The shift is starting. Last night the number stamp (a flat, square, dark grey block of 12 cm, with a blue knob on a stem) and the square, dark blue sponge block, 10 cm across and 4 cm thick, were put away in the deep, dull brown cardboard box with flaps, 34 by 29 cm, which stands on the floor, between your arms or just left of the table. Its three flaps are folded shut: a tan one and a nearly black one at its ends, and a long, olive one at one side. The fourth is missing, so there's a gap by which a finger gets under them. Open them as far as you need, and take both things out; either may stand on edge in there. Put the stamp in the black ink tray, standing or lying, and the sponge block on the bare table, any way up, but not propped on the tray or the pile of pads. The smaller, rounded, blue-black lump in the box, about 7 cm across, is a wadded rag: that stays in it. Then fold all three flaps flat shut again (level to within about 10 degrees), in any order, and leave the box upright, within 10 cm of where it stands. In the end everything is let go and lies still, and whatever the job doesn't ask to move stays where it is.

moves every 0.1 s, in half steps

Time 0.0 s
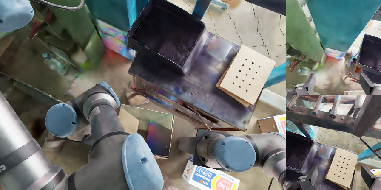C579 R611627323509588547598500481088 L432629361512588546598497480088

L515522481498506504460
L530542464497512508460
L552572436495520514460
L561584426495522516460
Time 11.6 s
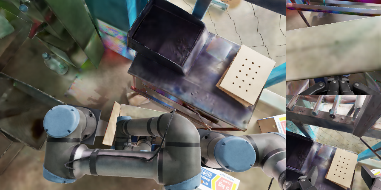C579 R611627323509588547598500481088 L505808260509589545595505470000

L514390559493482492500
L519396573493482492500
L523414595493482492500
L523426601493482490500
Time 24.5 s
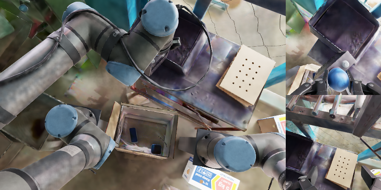C579 R611627323509588547598500481088 L514670329508597522599489513039

L534484650
L536488650502500498490
L534492650
L536494646500500496490
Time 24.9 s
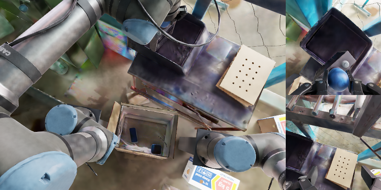C579 R611627323509588547598500481088 L521668356509597522598488513039

L531518630
L528538616
L517570573
L511582543
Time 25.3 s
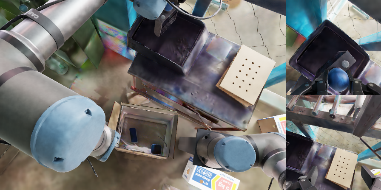C579 R611627323509588547598500481088 L525676374509597522598487513039

L503592510
L500586506
L500552500
L500520500
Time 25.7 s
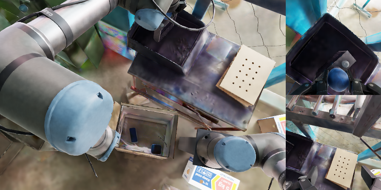C579 R611627323509588547598500481088 L525690375509597522598487513039

hold
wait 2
L500514502
L500530500
L500536500
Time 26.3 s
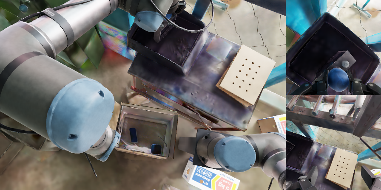C579 R611627323509588547598500481088 L525692375510597522598487513039

L500528500
L500514500500500500537
L500508500500500500537
L500502500500500500537
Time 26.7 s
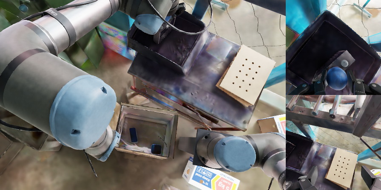C579 R611627323509588547598500481088 L525695375510597522598487513051

L500502500500500500530
L500502500500500500518
L500502500500500500506
hold
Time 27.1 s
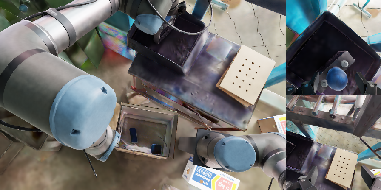C579 R611627323509588547598500481088 L525695375510597522598487513075

hold
L495470490
L493436484
L485410457
L481412435
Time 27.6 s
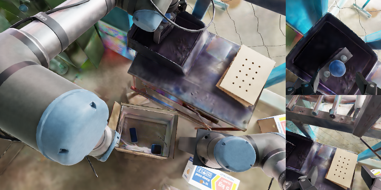C579 R611627323509588547598500481088 L524685370510597522598487513075

L473468396502500504500
L469522376500502506500
L466564362501502508500
L467562364
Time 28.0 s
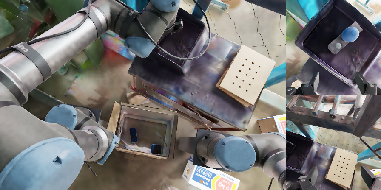C579 R611627323509588547598500481088 L519687351507597522599490513075

L467566366502500506500
L469570366500500506500
L471580372501500508500
L471586376500500506500
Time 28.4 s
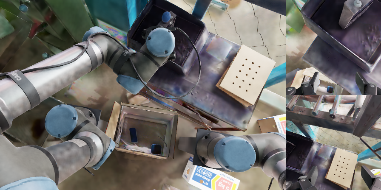C579 R611627323509588547598500481088 L512702324502597522599495513075

L472594384502500506500
L472600386500500506500
L475608393501500508500
L475614397501500508500
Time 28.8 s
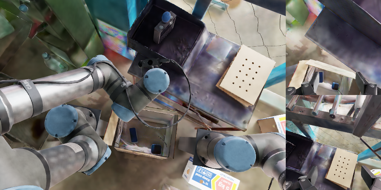C579 R611627323509588547598500481088 L507721304498597523599499513075

L477620405501500508500
L478624407501500508500
L480628413501500508500
L480630415501500508500
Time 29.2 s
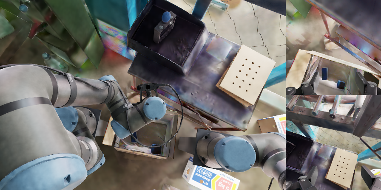C579 R611627323509588547598500481088 L503743287494597523599504513075

L481634421501500508500
L481634423499500508500
L479636427501500508500
L479638429501500508500
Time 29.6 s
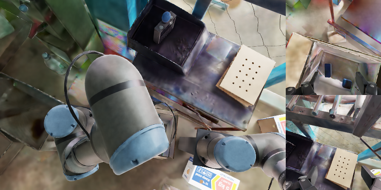C579 R611627323509588547598500481088 L500768273489597523599509513075

L479642435501500508500
L480642439500500506500
L480644445500500506500
L480646447500500506500
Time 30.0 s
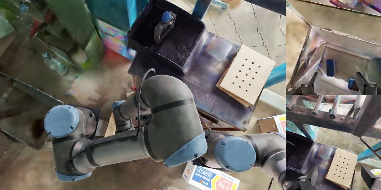C579 R611627323509588547598500481088 L496790264485596523598512513075

L479648455499498508500
L479650459499498508500
L479650463500498506500
L480648465500500506500
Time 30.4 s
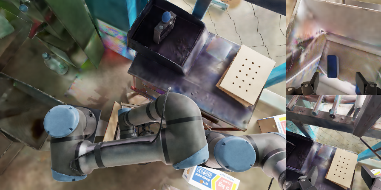C579 R611627323509588547598500481088 L493817256480595523598517514075

L480640467500500506500
L480636471498500506500
L483618479498500506500
L485604487
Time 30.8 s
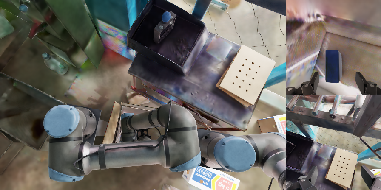C579 R611627323509588547598500481088 L489844251476595522597521514075

L492558495
L496526496
hold
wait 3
L498522502498498500507
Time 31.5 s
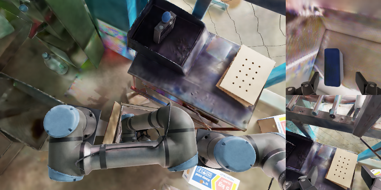C579 R611627323509588547598500481088 L488850250476594522597522514075

L492544507498498500507
L485564509498498498507
L483566509
L483564509498498498500
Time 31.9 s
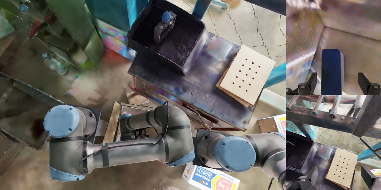C579 R611627323509588547598500481088 L486860251477595521597521515082

L485562509
L490538507498498500460
L496516502498500500460
L500498502498500500460
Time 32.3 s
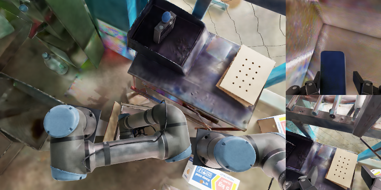C579 R611627323509588547598500481088 L484866252476595520597521515067

L500498500500500500460
L500500502500500500460
L500500500500500500460
L500500500500500500463
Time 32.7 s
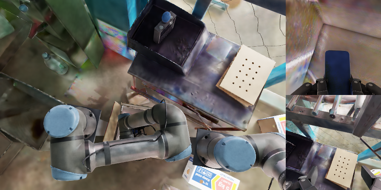C579 R611627323509588547598500481088 L484866252476595519597521515037

L500500500500500500463
L500500500500500500463
hold
hold
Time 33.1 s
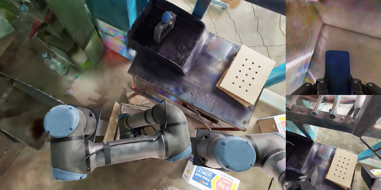C579 R611627323509588547598500481088 L484866252476595519597521515037

hold
L508470493
L515440487
L525404484500498500490
L529394486502496500490
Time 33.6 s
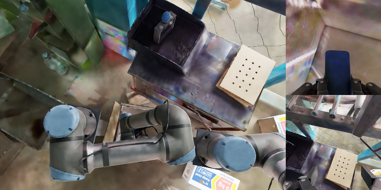C579 R611627323509588547598500481088 L487855251476595519596521516037

L534376496502490498490
L538368503504486498490
L541360513504482498490
L543358517504480498490
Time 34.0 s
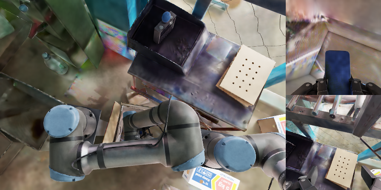C579 R611627323509588547598500481088 L493831251475595519595520525037

L543356519504478498490
L543354519504478498490
L545354519504478498490
L544356521504478496490
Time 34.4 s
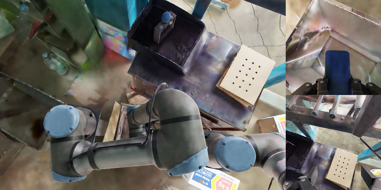C579 R611627323509588547598500481088 L500808254474595518591518536037

L546358523502478496490
L546358525502478496490
L548358527502478498490
L548358529504476498490
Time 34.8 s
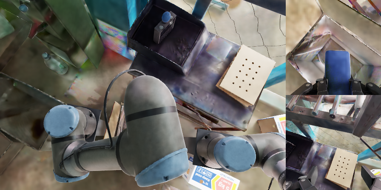C579 R611627323509588547598500481088 L509779259473595515585516551037

L550360531502476498490
L552360532502476496490
L553362536502478496490
L553362538502478496490
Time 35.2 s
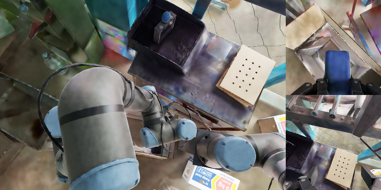C579 R611627323509588547598500481088 L518754265473595512577514563037

L555364540502476496490
L557364540500476496490
L559368546502476496490
L560368550502478496490
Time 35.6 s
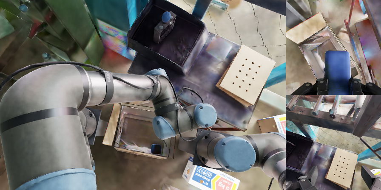C579 R611627323509588547598500481088 L528730273473596509567512573037

L564374556502478496490
L566378562502478496490
L575390571502480494490
L578396579504480494490
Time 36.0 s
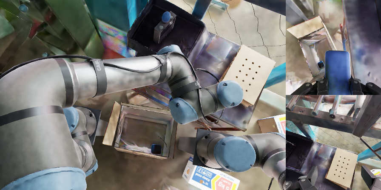C579 R611627323509588547598500481088 L541708284475597507557509582037

L584412588506482494490
L587424594506482496490
L576474587504486496490
L565514574504488498490
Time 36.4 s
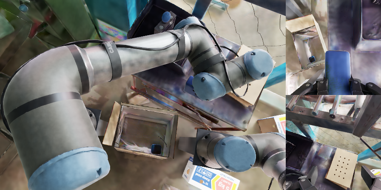C579 R611627323509588547598500481088 L555698300478597507548505587037

L535562542502494498490
L517576519
L498582502
L500576500
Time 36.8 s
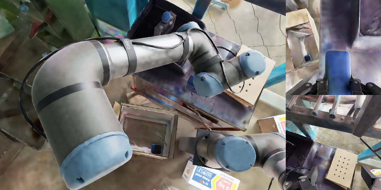C579 R611627323509588547598500481088 L559711304478597508547504588037

L500554500
L500540500
L500518500500500500534
L500510500500500502534
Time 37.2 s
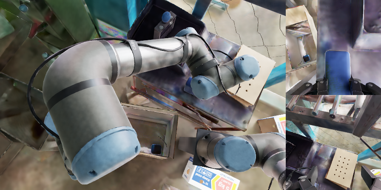C579 R611627323509588547598500481088 L559717304478597507547504588037

L500502500500500502534
L500502500500500500527
L500502498500500500515
hold
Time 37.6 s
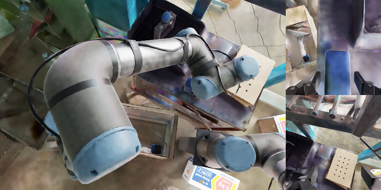C579 R611627323509588547598500481088 L559717304478597507546504588070

hold
hold
hold
L500466500
L500432500
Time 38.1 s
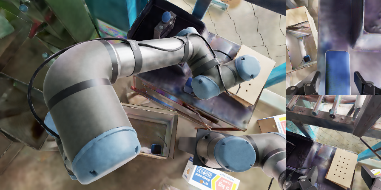C579 R611627323509588547598500481088 L559714304477597507547504588070

L490396499502498498460
L480390497504494498460
L431450493512482493460
L393514489519470491460
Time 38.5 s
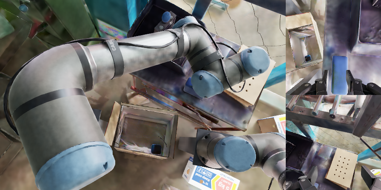C579 R611627323509588547598500481088 L552701303479597510541499591035

L362570481523462488461
L367570483523462488471
L369578483521462491480
L371580487521462491495
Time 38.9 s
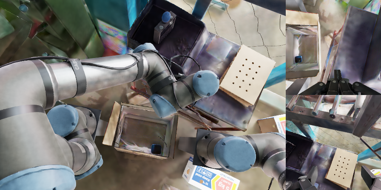C579 R611627323509588547598500481088 L527715299482596520518484597000

L381586488521462491500
L385592492521464491500
L397600495521464491500
L404606499520464493500
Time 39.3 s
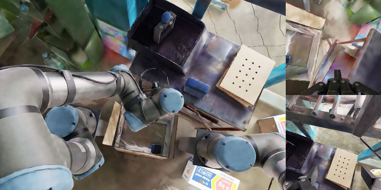C579 R611627323509588547598500481088 L508732298483594529494470595000

L420612504520464493500
L430616507518464495500
L439620510518466493500
L441622512516466495500
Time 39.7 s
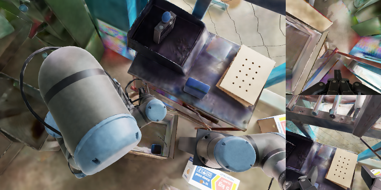C579 R611627323509588547598500481088 L495753299480591535472460587000

L449610512514470495500
L457596509512472495500
L474554504506484498500
L486524501502494500500
